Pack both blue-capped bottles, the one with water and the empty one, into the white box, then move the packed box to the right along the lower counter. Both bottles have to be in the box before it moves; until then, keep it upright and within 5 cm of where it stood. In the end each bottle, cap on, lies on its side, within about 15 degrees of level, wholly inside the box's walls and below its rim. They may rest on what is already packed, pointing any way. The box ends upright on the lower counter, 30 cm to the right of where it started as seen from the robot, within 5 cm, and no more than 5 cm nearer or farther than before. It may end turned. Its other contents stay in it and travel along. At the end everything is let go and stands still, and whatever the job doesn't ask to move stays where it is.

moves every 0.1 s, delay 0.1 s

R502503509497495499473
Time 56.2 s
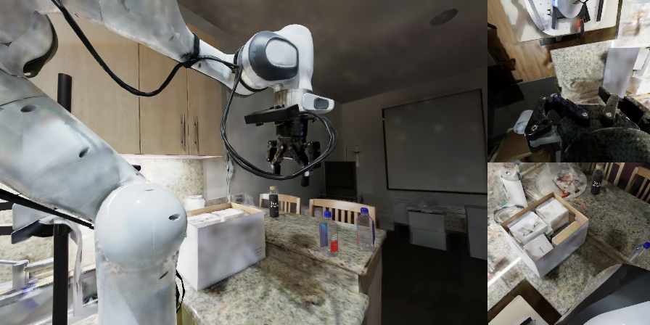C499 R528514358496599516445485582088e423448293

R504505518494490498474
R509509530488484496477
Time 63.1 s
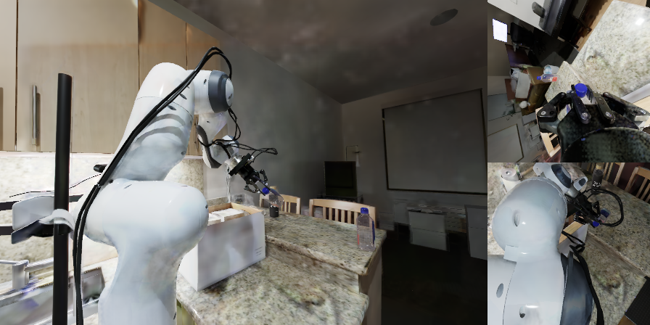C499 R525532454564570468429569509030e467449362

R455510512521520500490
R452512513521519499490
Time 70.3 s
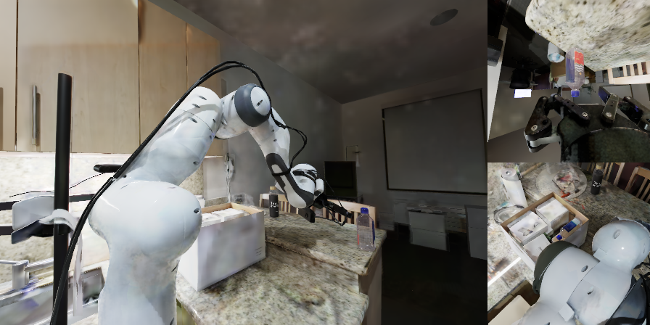C499 R613558442586550504495500600088e494463367

hold
hold
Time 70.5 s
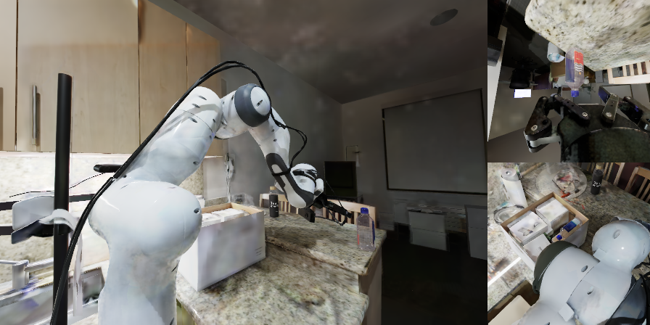C499 R613558443586550504495500600088e494464367

R506510500
R512520500
R519528500
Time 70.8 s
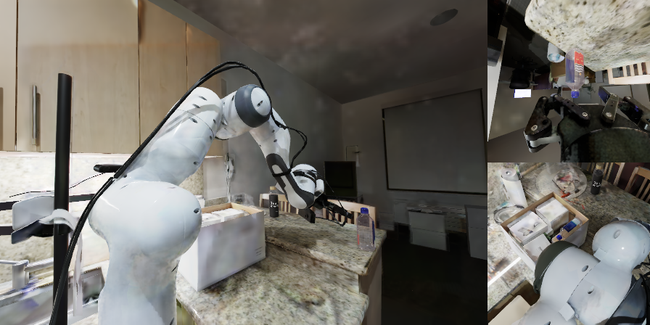C499 R614560442586550504495500600088e495465368

R522528502
R522522502
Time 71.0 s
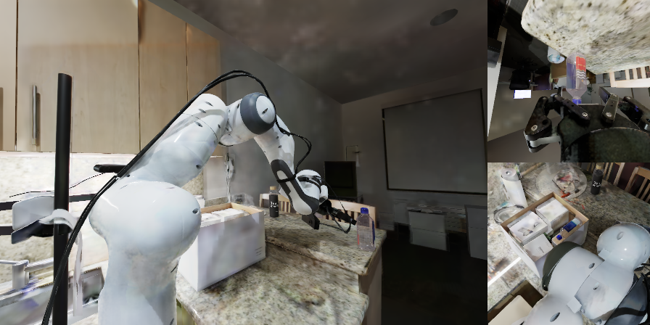C499 R618567442586550504495501600088e498470370

R522520502
R522517503
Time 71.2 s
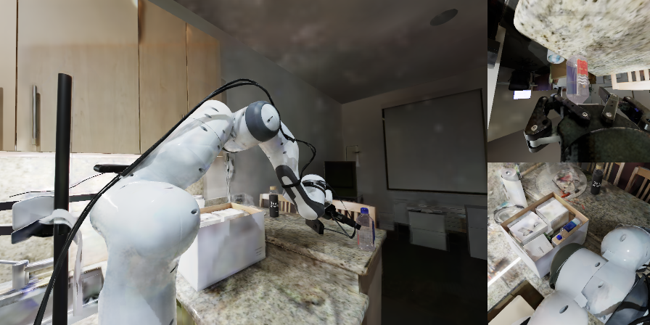C499 R622571442586550504495500600088e501474371

R522516503
R521514503
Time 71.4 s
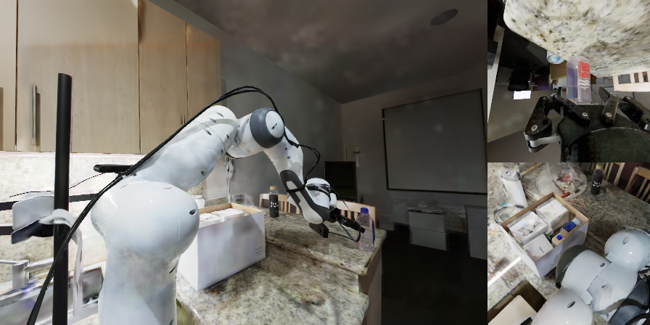C499 R627575442586550504495500600088e504479372

R520513502
R518510503
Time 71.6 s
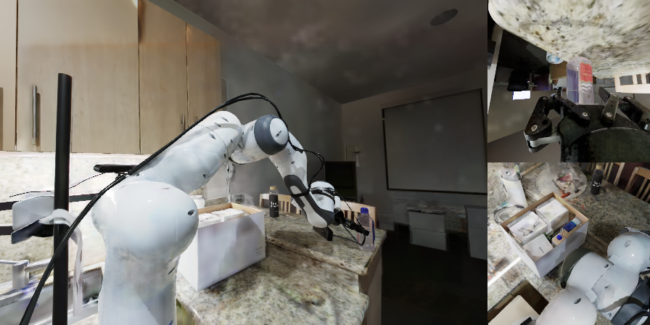C499 R631577442586550504495500600088e507483373

R517510503
R510506502500500500460
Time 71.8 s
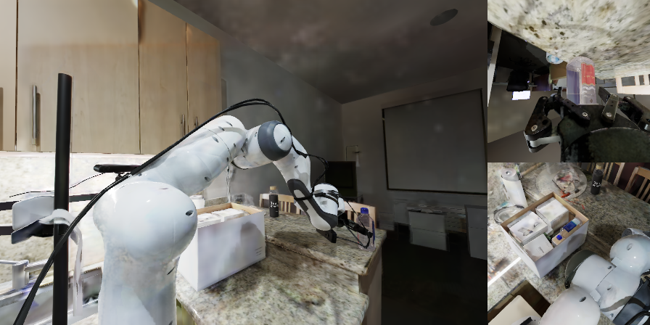C499 R634579442586550504495500600088e509487373

R504503501500500500460
R499500501500500500460
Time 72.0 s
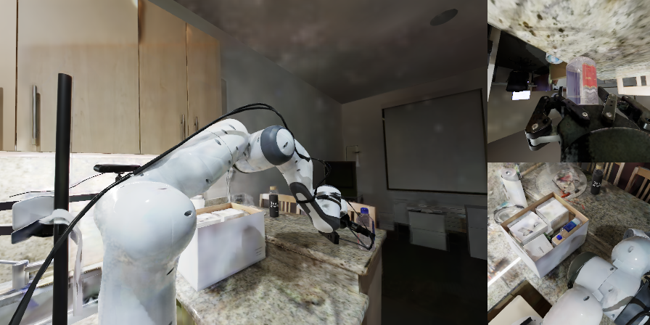C499 R636581443587550504495500600079e510489373

R500500500500500500460
R500500499500500500460
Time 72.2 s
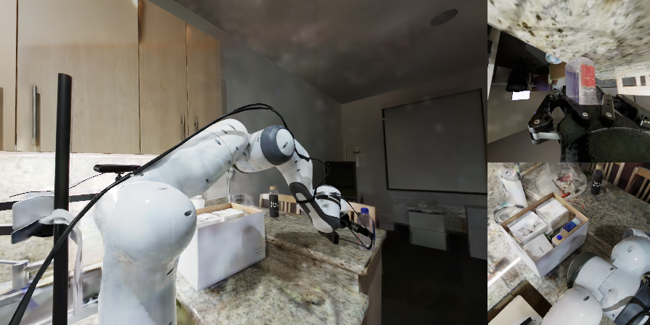C499 R636580443587550504495500600069e510489373

R500500500500500500460
R498488500500500500460
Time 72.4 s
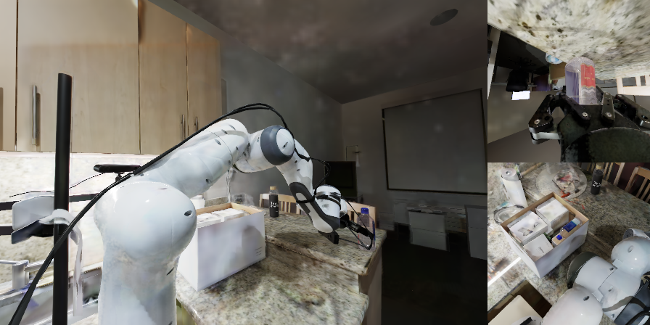C499 R636580443587550504495500600069e510489373

R496475500
R481458501499500502490
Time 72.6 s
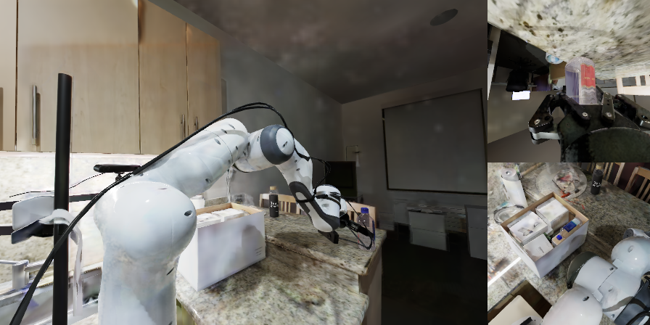C499 R636578443586550505495500600069e510487372

R467452501498500503490
R451459501495500507490
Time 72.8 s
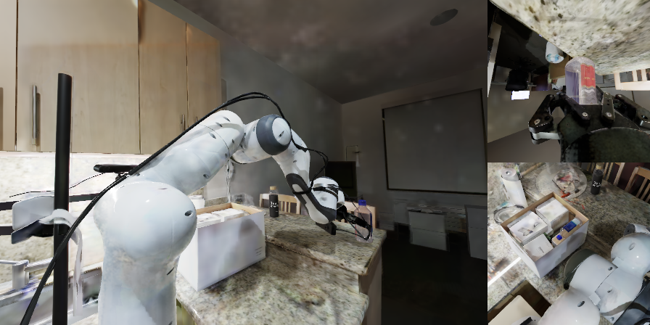C499 R632569444586551505494501600069e506480370

R446466500492500510490
R442476500491499514490
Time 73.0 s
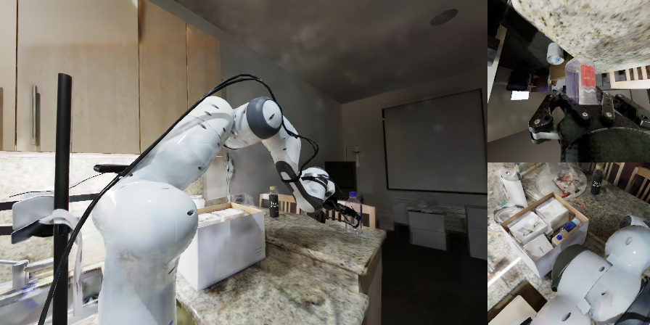C499 R621561444583556503493504600069e500469367

R441478500490499514490
R439482501490499515490
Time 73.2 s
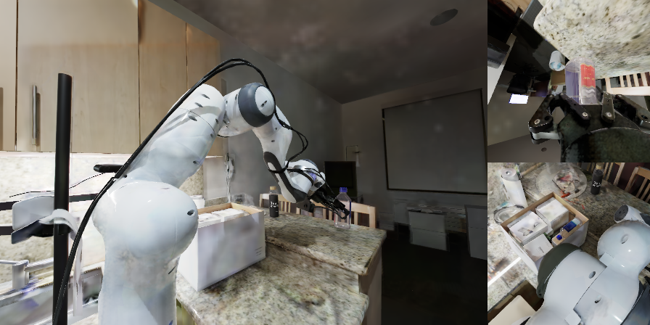C499 R609556445577564500491510599069e495462364

R439484501490499516490
R439486502490498517490
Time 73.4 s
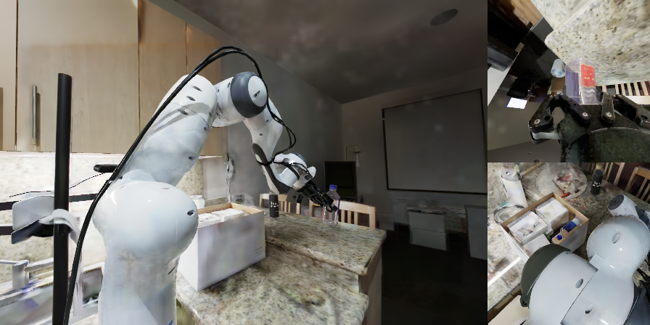C499 R595553445569572496489516598069e490456361

R439487501489498516490
R438490502489498517490
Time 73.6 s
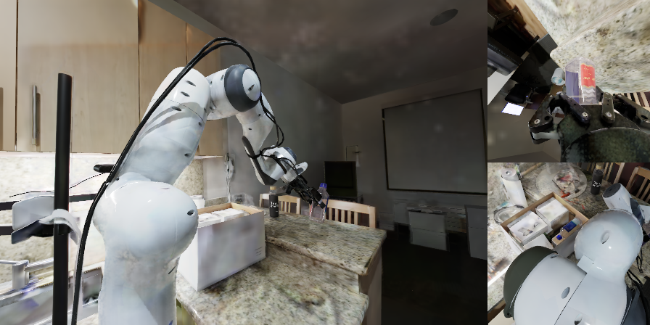C499 R582550446560579491485522596069e485452358

R437491502489498517490
R439492503489498517490
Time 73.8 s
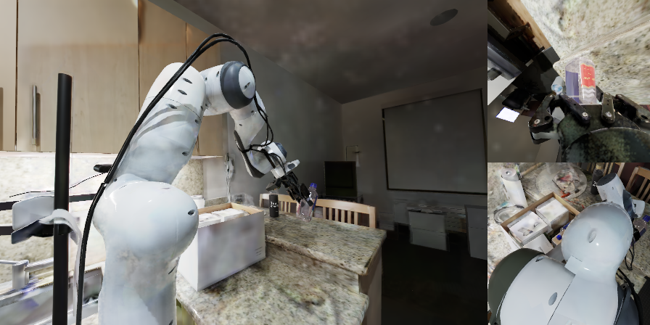C499 R569548446550585485480528594069e482450358

R439492503489498517490
R437494504489499518490
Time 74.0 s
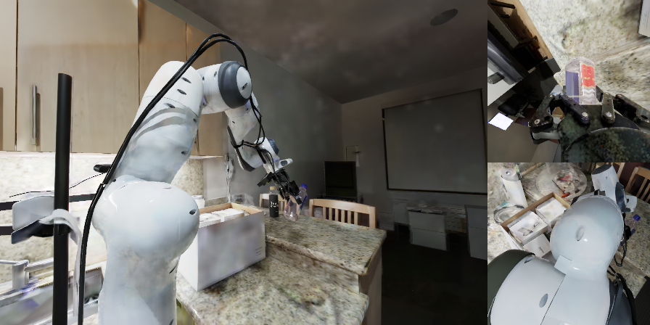C499 R555547447540589479475533591069e480450358

R438494504488499518490
R439495504488498517490
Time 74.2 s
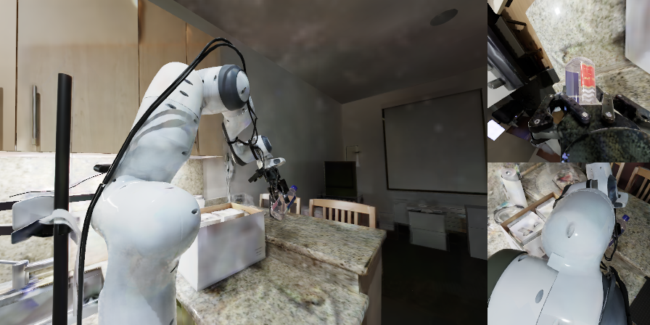C499 R541546447528592471470537588069e478450360

R439496505489498517490
R438497504490498516490
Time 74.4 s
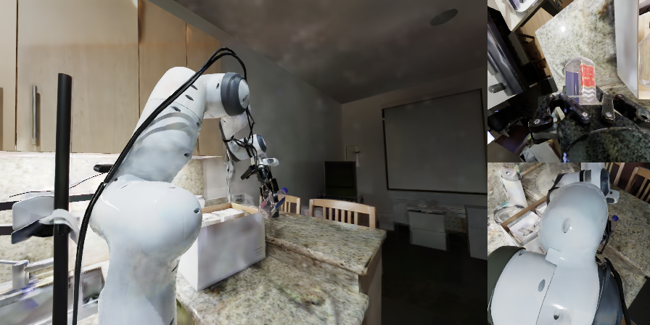C499 R528546448517592464463540584069e478452363

R438497504490498516490
R438498504490498515490
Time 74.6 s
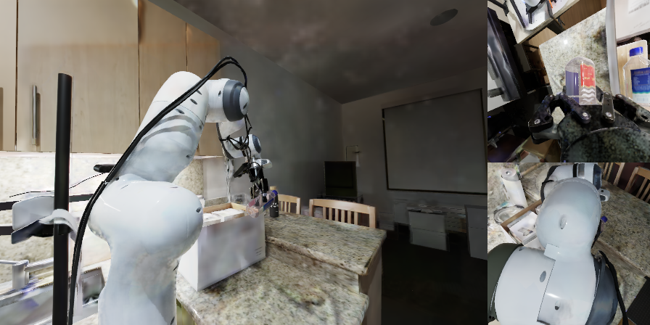C499 R515546448507590457457541580069e478455367

R438499505491499515490
R438500505492499514490
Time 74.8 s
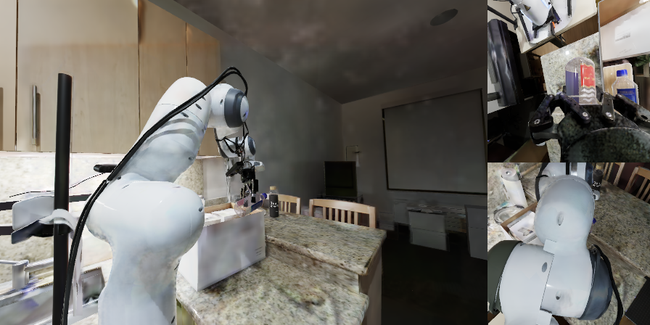C499 R501546449498587451451542576069e477457371

R438500504492499513490
R439501504493499509490
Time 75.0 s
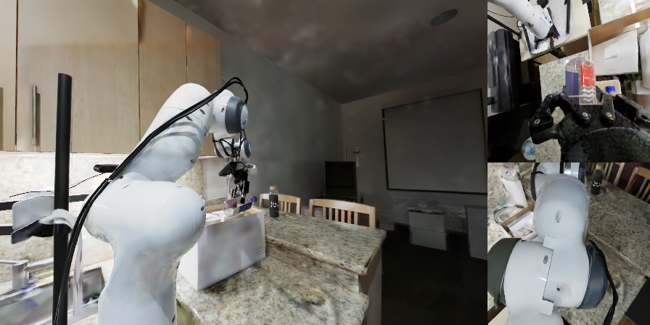C499 R488546450489583446446541573069e476460374

R440502504495500507490
R448503503498500503490
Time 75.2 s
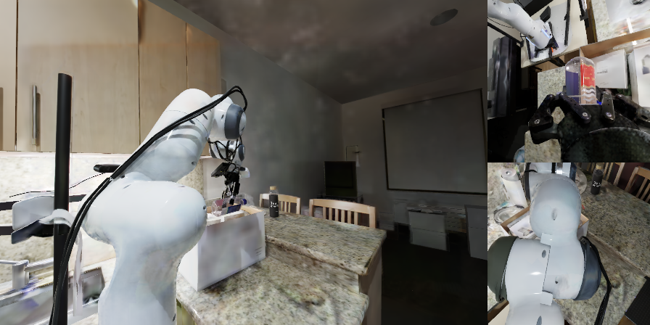C499 R475547451485580442443541571069e475463377

R456503502
R469503502
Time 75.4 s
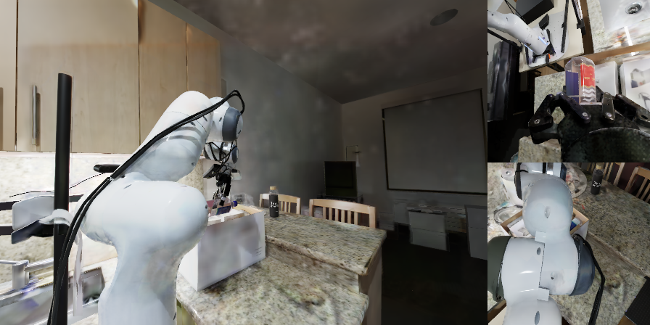C499 R465548451484579440442541570069e472463379

R476502502
R490500501
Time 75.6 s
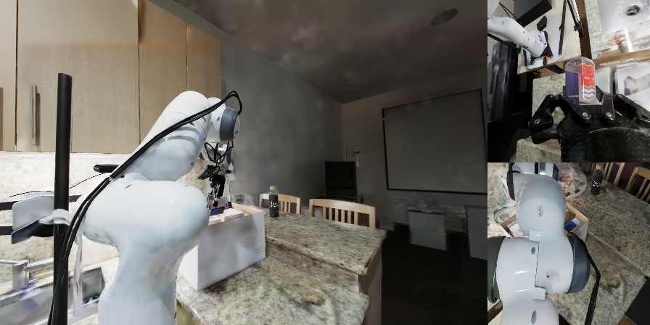C499 R458549452484579441442542570069e470463379

R496499501
hold
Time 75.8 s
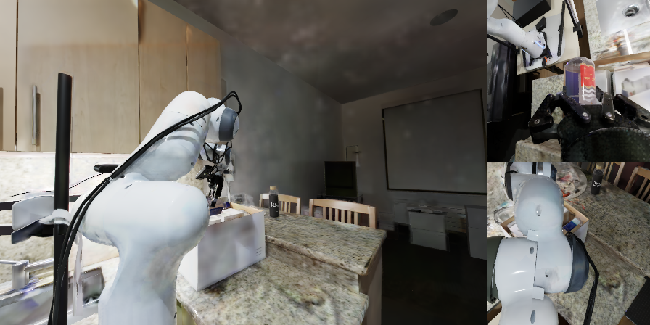C499 R457549452484579441442541570069e470463379

hold
hold
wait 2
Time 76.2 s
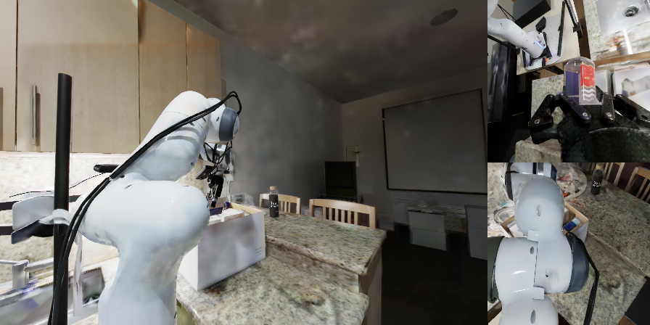C499 R457549452484579441442541571069e470463379

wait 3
R500509500
R500520499
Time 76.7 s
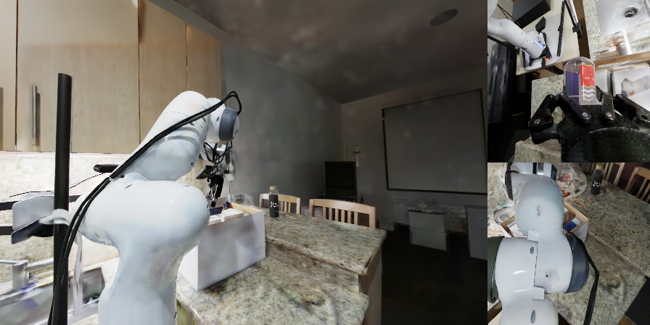C499 R456550452484579441442541571069e470463379

R500529499
R501530499
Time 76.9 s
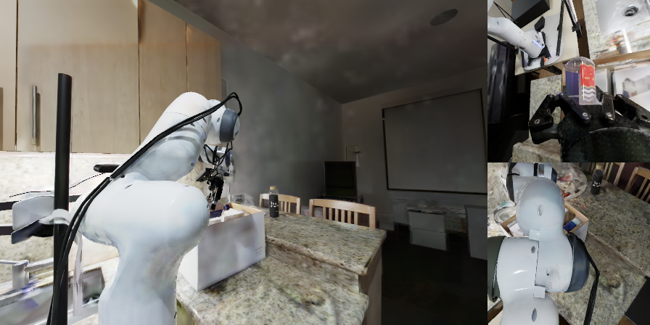C499 R456554452483579441443541571069e470464380

R501525499
R500523498
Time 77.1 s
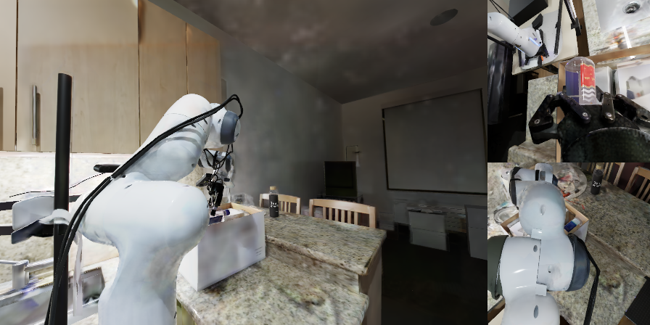C499 R456560452483579441443541571069e471465381

R500521497
R500520497
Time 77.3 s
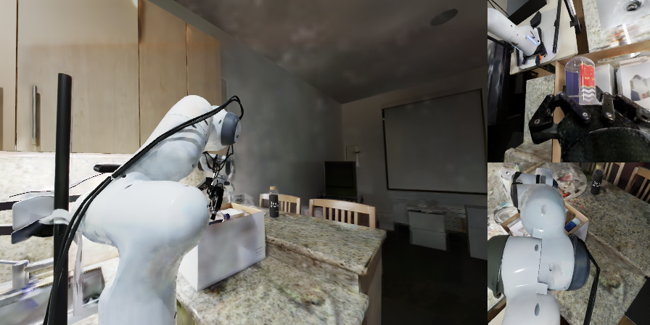C499 R456565451483579441443541571069e471466382

R501518496
R501517495
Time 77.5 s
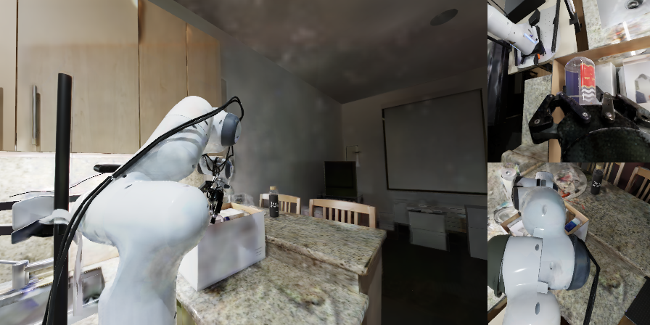C499 R456569450483579441443541571069e471466382

R500514493
R499511492
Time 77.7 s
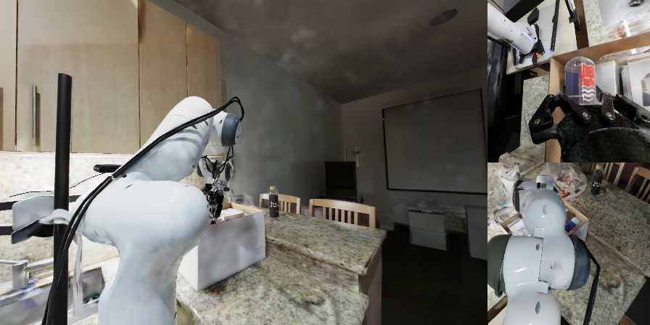C499 R456572449483579441443541571069e471467382

R500505495
R501501498
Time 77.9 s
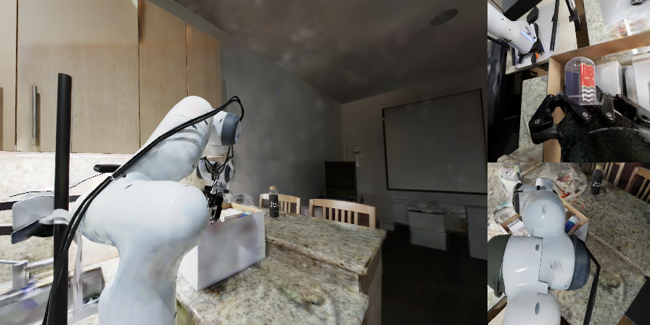C499 R455574448483579441443541571069e471466382

R501501500500500500514
R501501500500500500509
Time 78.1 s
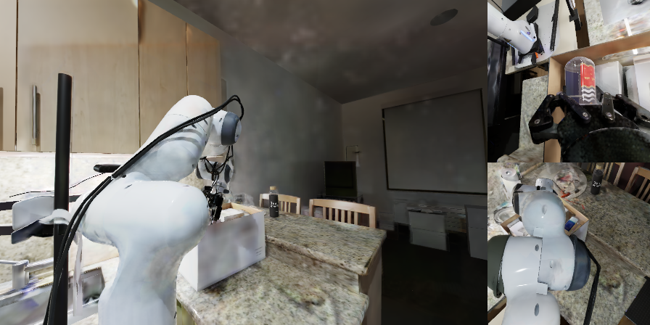C499 R455574447483579441443541571069e471466381

R501500500500500500509
hold
